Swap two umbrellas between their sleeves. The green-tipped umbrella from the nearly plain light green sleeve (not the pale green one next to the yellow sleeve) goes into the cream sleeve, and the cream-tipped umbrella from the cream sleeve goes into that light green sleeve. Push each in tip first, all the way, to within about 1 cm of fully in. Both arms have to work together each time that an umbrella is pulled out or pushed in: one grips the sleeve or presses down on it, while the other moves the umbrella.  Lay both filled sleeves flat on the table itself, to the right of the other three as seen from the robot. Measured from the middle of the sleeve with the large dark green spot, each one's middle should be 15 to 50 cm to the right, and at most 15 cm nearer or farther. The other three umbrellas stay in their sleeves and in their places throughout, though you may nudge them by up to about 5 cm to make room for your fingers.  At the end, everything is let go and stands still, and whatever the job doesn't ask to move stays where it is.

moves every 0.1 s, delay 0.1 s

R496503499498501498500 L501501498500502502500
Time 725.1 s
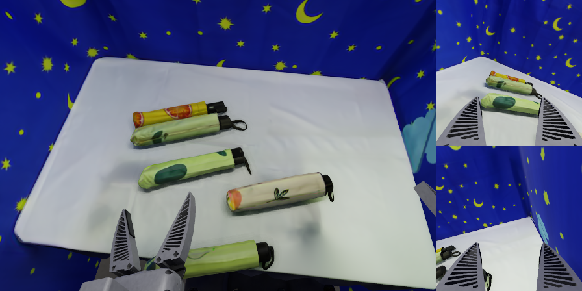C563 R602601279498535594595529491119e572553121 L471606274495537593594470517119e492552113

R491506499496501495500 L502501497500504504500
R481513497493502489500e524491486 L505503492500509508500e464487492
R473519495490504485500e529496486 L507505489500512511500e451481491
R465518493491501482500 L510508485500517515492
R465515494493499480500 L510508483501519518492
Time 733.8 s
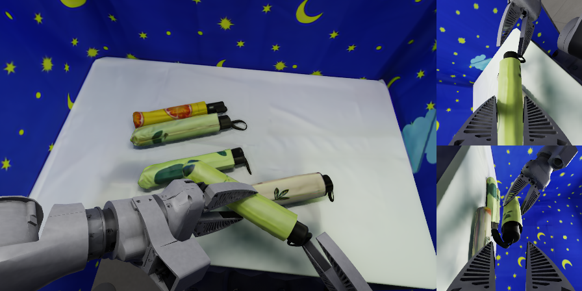C563 R540612261451501587502400502066e625563128 L512611275576559528464573442055e411536180

R485499510
R490499507
R493500503500500500460
R495500501500500500460
R497500500500500500472
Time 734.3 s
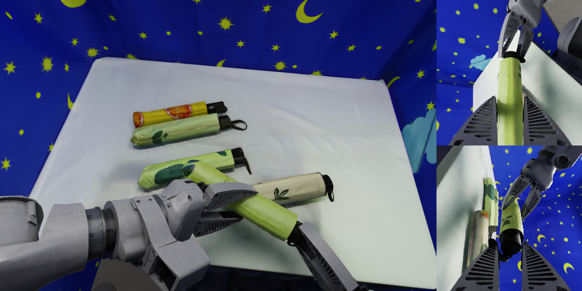C563 R536612264451501587502400502039e621567129 L512611275576559528464573442055e411536180

R498499500500500500480
R498499500500500501480
R498500500500500501480
hold
hold
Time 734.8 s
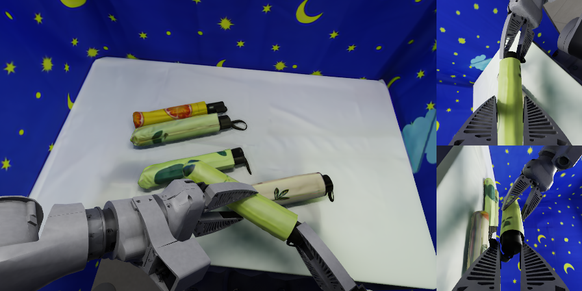C563 R535612264451501587502400502039e621567129 L512611275576559528464573442055e411536181

hold
R502499498 L497500501
R505499497 L495500503
R512499492 L487501508
R518500489 L481501512e501509504
R523501485 L476501515e501511505
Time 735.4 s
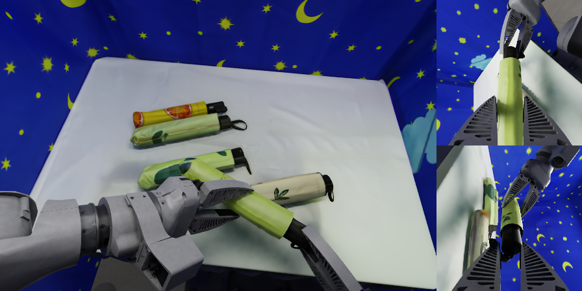C563 R538612262451500587503400501039e623565129 L509611276576559527464573442055e411536182

R527500483 L473497521
R528501481 L471498521
R528502480 L470500519
R528502481 L471500519e501509513
R528502480 L471500520e502514513
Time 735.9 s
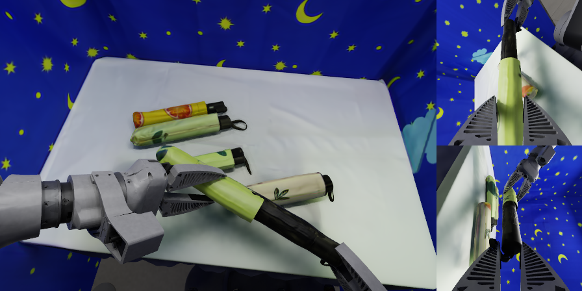C563 R553612254451500587503400501039e632555127 L495612284576559526464572441055e411537187

R524502482 L474496522
R520502484 L477496519
R513501489 L483498512e502512508
R508500492 L488498509e503517503
R504499496 L496498506
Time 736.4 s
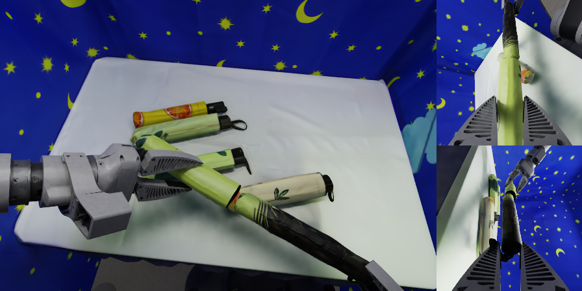C563 R562612248451500587502400502039e637548127 L485611290576559527464573442055e412541191

R502500498 L498499503
hold
L498502500
R501498500 L498502500
R501498500 L498502500
L499501500
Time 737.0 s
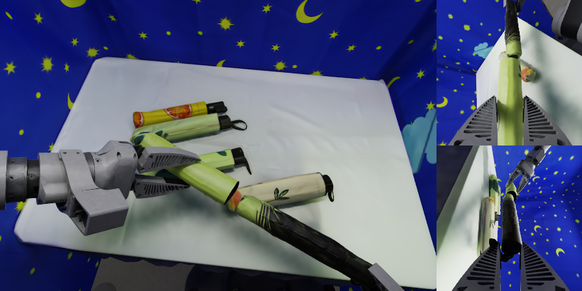C563 R563612247451501587502400502039e637548127 L485610291576559528464573442055e412543189

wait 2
R503500505500502501490 L496502496499498500490
R506501510500505501490 L492503491498496500490
R514503521500512500490 L484508477495492501490
R521507530498518499490 L477513467493489502490
R527506540498524499490 L471523454490486503490
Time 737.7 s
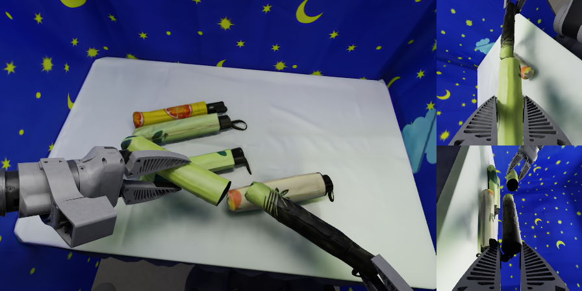C563 R567614254464502593504400504039e629552125 L478610286572561534469571437055e413543178

R530504546499527499490 L466523450489484503490
R534503549499528499490 L472528454487485503490
R535504549499528499490 L477531462485488504490e503479469
R531508543498525499490 L485532477484493504490e493471500
R527510538497522499490 L494536485483496504490
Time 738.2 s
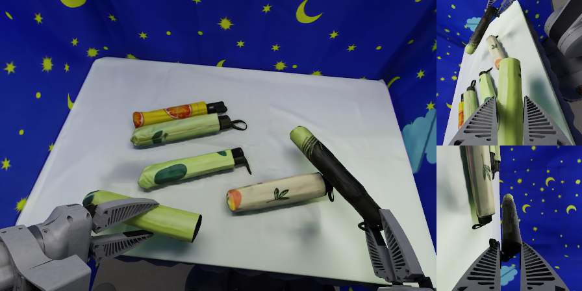C563 R582619275508507599504400507039e603565124 L465622267560573533481553418055e415541160

R518515526495515499490 L497532495486498504490
R511518518494510499490 L499528499489500503490
R504519509494506503490 L499519502493500502490e494484528
R501517504495504508490 L498512504497500502490e496486519
R500514501495504515490 L499509500
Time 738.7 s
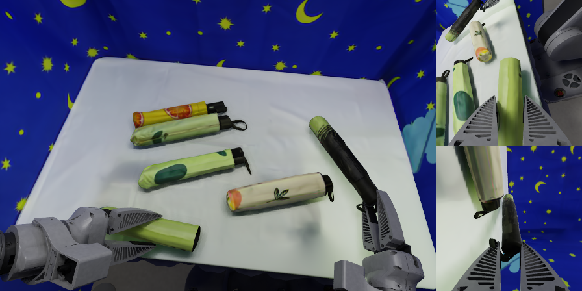C563 R587628283524517596508401515039e588573130 L464634265557580521480538410055e412534170

R498510501496505520490 L500506501
R498507501497505524490 L500503502
R499507500497505525490 L499501502
R499507499496505526490 L499500502
R498507499496505526490 L499500502
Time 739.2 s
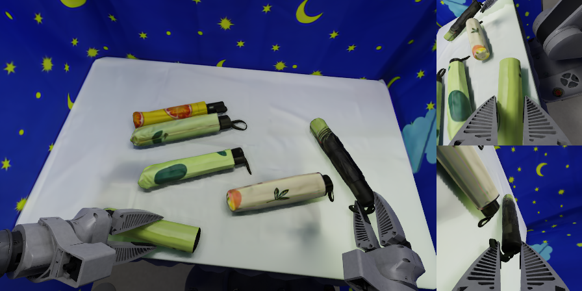C563 R587633283522535591550416521039e585571128 L464636265556580520480537409055e411533172

R498507499497505526490
R498507499497504526490
R498507499498504526490
R497506499498503526490
R496506500498503526490
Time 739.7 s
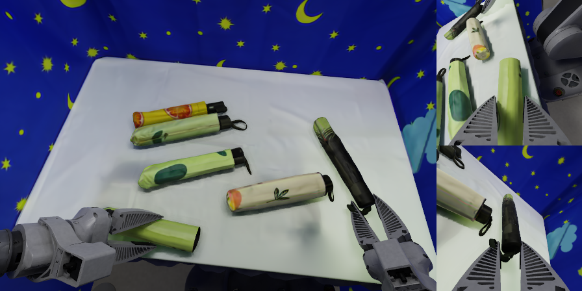C563 R586637283509548587584450519039e582569127 L464636265556580521480537409055e411533172

R496505500498503526490
R496504500498502524490
R496503499498502521490
R496502499499501514490
R497501500500501509490
